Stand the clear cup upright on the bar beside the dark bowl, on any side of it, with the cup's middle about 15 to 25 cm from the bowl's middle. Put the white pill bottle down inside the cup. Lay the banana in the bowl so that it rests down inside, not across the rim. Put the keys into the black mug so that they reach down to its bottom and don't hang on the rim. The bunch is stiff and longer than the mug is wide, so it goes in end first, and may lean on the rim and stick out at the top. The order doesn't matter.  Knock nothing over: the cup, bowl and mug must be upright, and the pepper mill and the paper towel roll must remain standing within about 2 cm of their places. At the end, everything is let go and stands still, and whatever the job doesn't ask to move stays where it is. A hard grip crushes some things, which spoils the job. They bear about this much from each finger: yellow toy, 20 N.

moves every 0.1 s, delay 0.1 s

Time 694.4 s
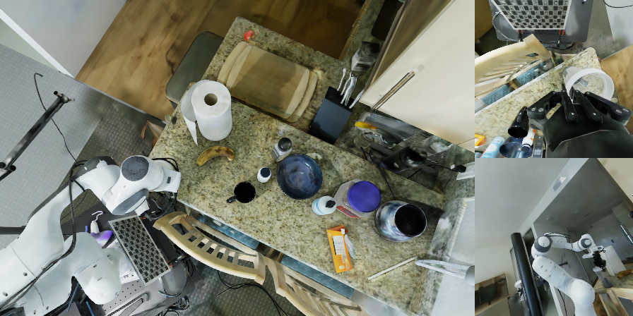C578 R435784290501600500445500584013e352697205

hold
hold
hold
hold
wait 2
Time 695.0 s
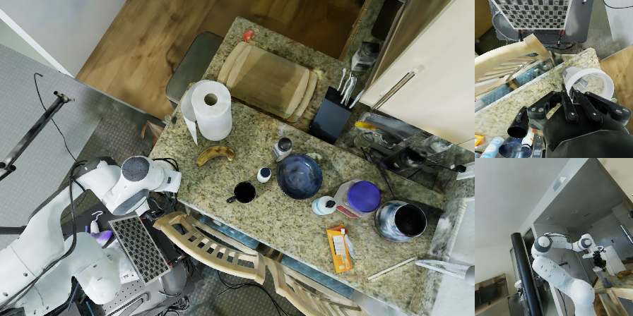C578 R436784290501600501445500584013e352697204

R501487499
R503472499
R520458492499502500490
R536447485499503499490
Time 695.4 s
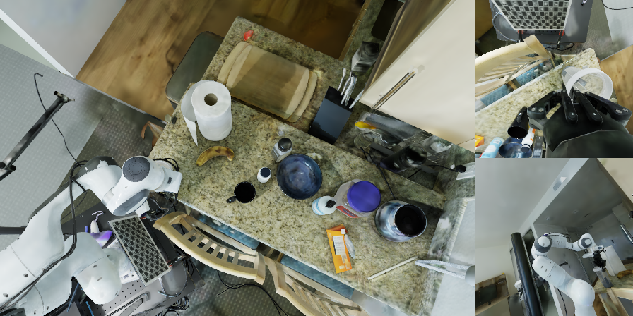C578 R436782290499600501445499584013e352697205

R557443476499504499490
R572444469498505499490
R581449465497506499490
R585454465497506499490
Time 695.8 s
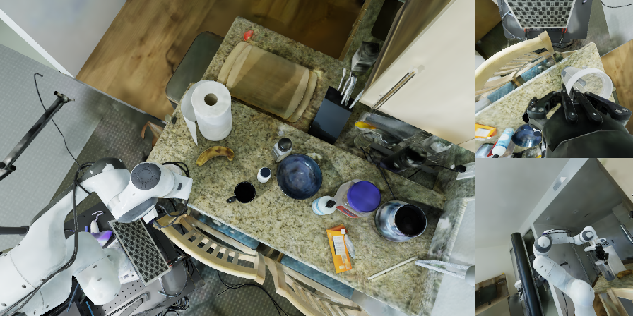C578 R451768283500600503449497586012e357696207

R586459466496505500490
R586462466496505500490
R587465465496505500490
R588467465496505500490
